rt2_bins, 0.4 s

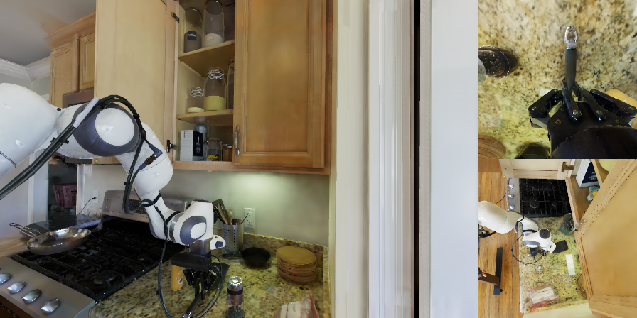R 633 -36 26, 0 0 -100, -13 99 0, 22. Camera 48 -461 519, 90 43 1, 43 -90 2

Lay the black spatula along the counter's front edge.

0 97 141 158 128 128 84 254
